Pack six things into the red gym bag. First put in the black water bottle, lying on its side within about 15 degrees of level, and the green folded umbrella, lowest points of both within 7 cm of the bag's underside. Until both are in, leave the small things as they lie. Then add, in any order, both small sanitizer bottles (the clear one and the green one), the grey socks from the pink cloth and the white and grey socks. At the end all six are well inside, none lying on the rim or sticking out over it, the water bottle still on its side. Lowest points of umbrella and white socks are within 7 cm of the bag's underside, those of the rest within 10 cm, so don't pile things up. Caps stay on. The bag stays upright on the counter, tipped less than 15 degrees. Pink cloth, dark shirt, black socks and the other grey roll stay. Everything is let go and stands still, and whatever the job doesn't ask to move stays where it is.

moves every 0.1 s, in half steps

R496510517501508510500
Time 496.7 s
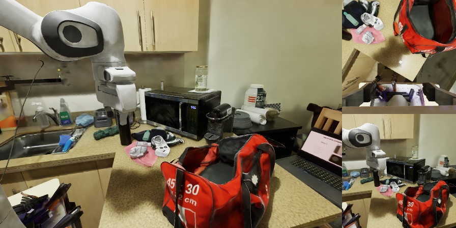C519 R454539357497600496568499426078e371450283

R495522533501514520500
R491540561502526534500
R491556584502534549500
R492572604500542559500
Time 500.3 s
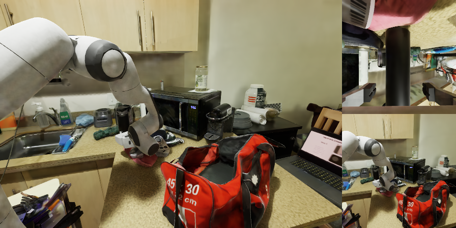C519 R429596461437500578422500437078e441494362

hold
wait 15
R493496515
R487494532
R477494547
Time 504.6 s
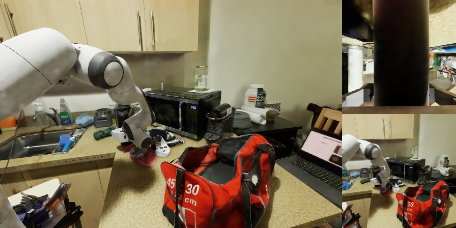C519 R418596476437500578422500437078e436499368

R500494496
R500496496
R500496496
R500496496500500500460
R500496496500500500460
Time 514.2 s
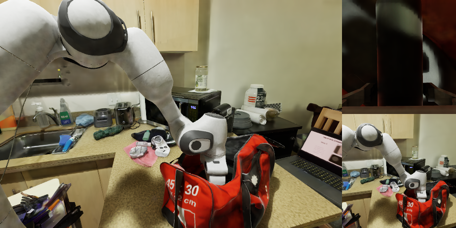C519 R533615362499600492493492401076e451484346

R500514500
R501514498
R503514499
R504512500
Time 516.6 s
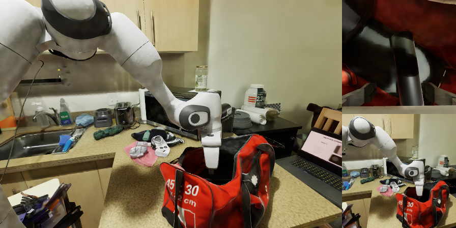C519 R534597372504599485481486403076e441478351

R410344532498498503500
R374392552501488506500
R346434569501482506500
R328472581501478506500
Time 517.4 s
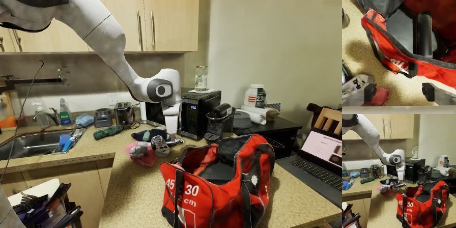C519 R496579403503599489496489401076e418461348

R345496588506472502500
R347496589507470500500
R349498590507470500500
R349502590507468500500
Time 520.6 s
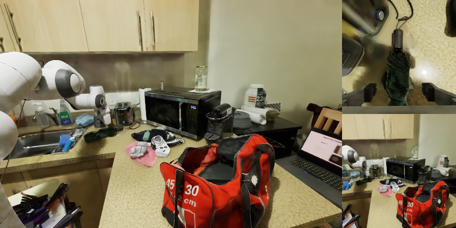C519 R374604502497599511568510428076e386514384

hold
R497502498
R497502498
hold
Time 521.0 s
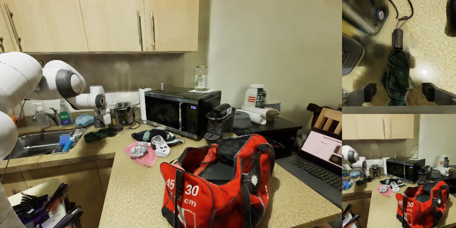C519 R373604502496599511568510428076e386514384

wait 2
R483502489497498498500
R468500479492498497500
R449500469489496495500
R434496462485496493500
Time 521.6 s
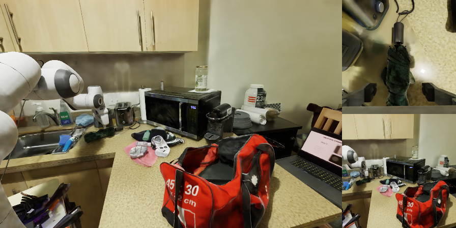C519 R369605499497600506569507428076e384514384

R434492462485496493500
R440488464485496493500
R465486477491496496500
R488484490495498497500
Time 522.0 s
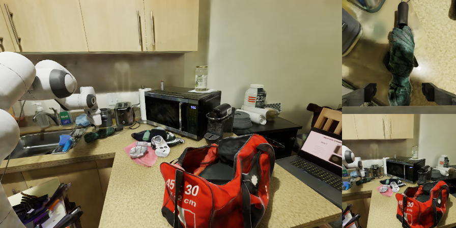C519 R360606494499600500571500429076e380513383

R502486497
R508486498
R508486498
R508486498
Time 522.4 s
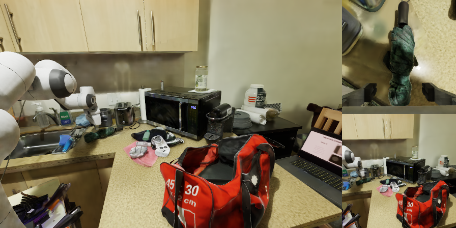C519 R359605494500600499571500430076e380513383

R507488500
R506492499
R502496497
hold
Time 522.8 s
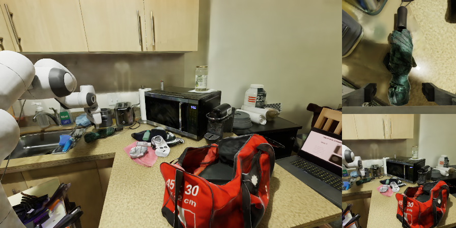C519 R360604494500600499571499429076e380513383

R498502496
R498502496
R498502496
R498502496
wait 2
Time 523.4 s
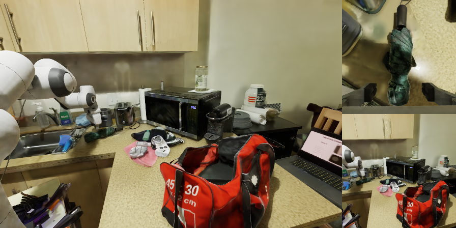C519 R360604494501600499571499429076e380512383

hold
hold
hold
hold
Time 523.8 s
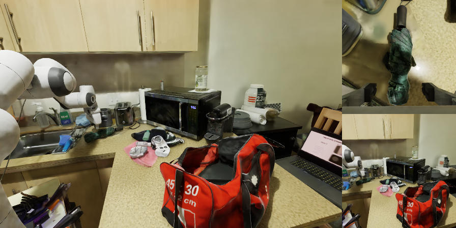C519 R360604494501600499571499430076e380512383

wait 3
R505520503
R512540503502504501500
R514558504
R512568508
R506560509
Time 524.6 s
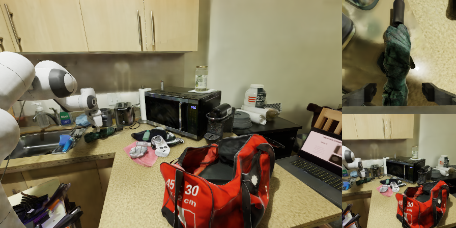C519 R362609492502600498571497429076e380514383

R501556513
R501546517
R500540519
R499536521502504504500
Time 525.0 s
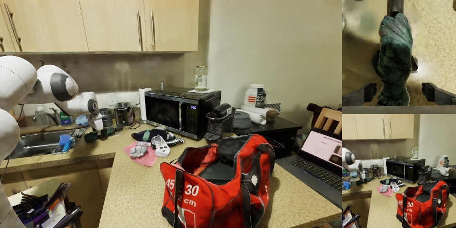C519 R362615492502600498571497429076e380517384

R500536519
R500536519
R501536517
R499536516
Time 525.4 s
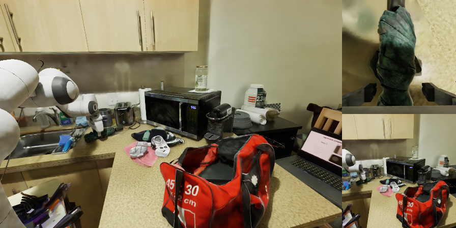C519 R362617492502600498571498429076e380520384

R500534514
R501528513
R501522513
R501518513
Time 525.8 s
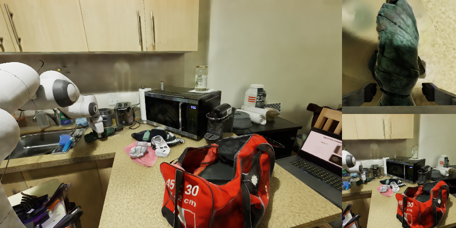C519 R362620493502600498571498429076e380523384

R501514513
R501514513
R501512513
R500510514
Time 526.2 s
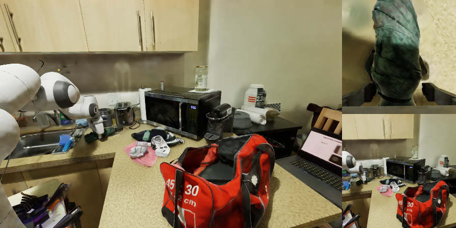C519 R363622492502600497570497429076e380524384

R498500518
R494488520505500503500
R495482518505500503500
R494484513
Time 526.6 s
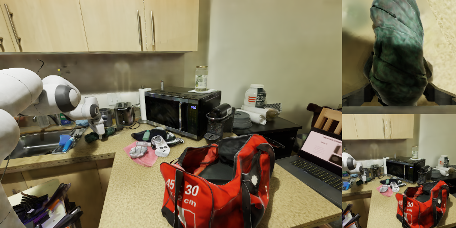C519 R363623494502600498569498428076e380528384

R495488508
R493492503
R496494500
R497498498
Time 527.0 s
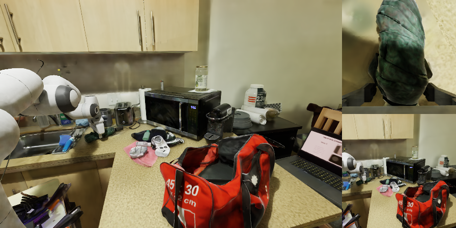C519 R362622494501600499569499428076e381528384

hold
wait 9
R501498498500500500460
R501498498500500500460
R501498498500500500460
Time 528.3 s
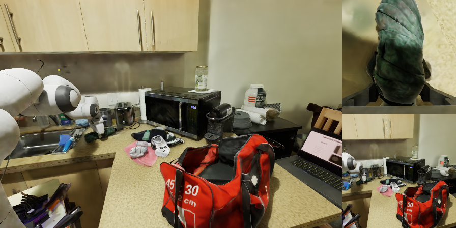C519 R362622494500600499569499428063e380528384

R501498498500500500460
R501498498500500500460
hold
R503470492
R503444488
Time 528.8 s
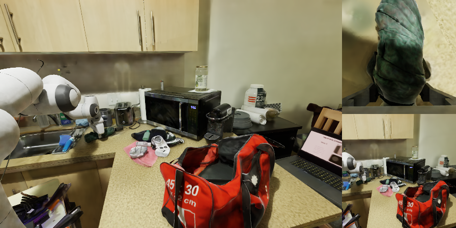C519 R362621494500600499569499428063e381525384

R511406476
R518376464
R542364446498504503490
R564362427497508505490
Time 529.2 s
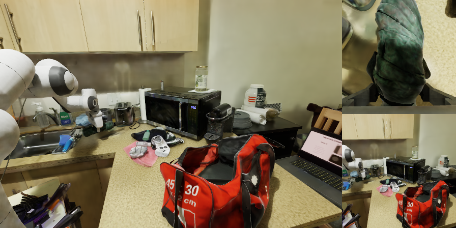C519 R363609492500600499569500428063e381511383

R599382407495512508490
R620402392495514511490
R634420382495518511490
R638428380495518511490
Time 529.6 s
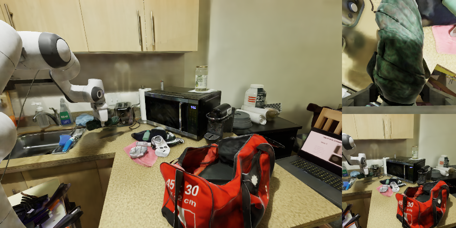C519 R382592477495600496563500423063e390485374

R634432382497518512490
R629430386497518512490
R627428392499520513490
R627426396499520513490
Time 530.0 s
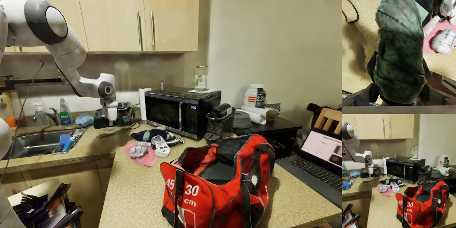C519 R401585462490599493556500417063e398471365

R627426399500520512490
R629426400498520511490
R631428401497518512490
R634428403497518512490
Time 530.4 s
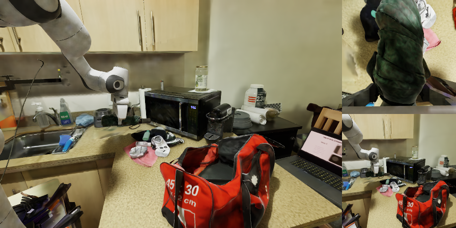C519 R421576446483598492548502412063e405461353

R640432409497518512490
R643436412497520512490
R646442418497520512490
R648446422497520512490
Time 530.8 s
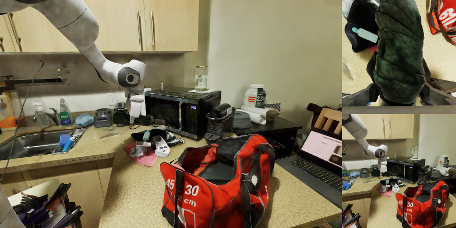C519 R446567429475596492538502407063e411455343

R651450426495520511490
R653454430496518509490
R660456437496518509490
R665458445498518511490
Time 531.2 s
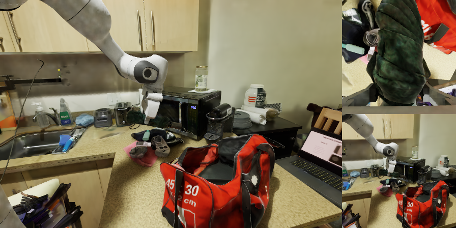C519 R467562414469595492529501404063e417455338

R673462450495518511490
R679472456495518511490
R685482461493518510490
R689492463492518512490
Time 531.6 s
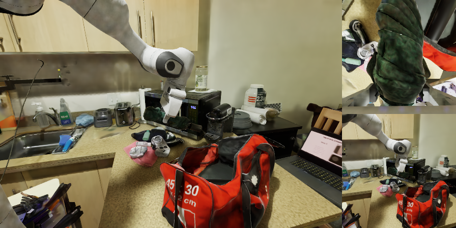C519 R490557402463593494519501402063e425458337

R685496465492516512490
R681496467493516510490
R656498477493512507490
R631498485494510506490
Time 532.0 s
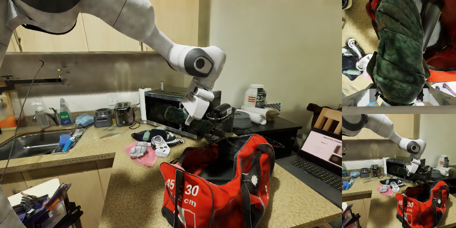C519 R512556394457590496510500401063e437466340

R588498500493504503490
R556498513
R534496517
R524494518
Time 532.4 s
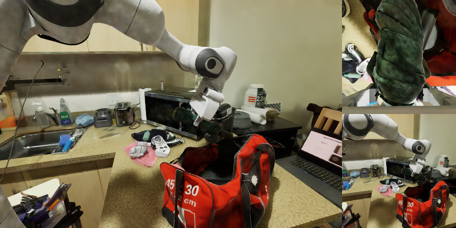C519 R519557393456590495509499400063e442471341

R522494514
R523494512
R523496512
R524494511
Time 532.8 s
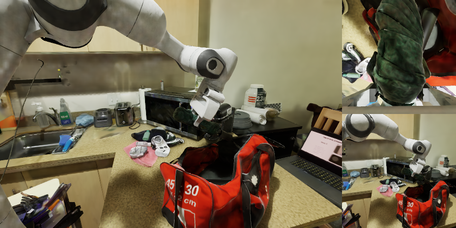C519 R519557393455589494510498401063e443473342

R520488510
R513486509
R506486506
R501490503
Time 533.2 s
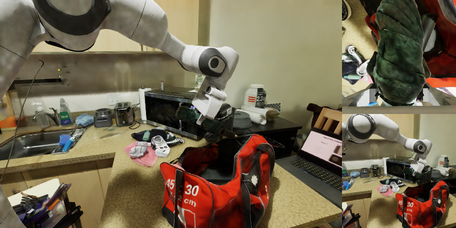C519 R522556395456590494510498401063e444474343

R498496499
R495500497
R496500495
R495500497
R495500497
R495500497
R495500497
R495500497
R495500497
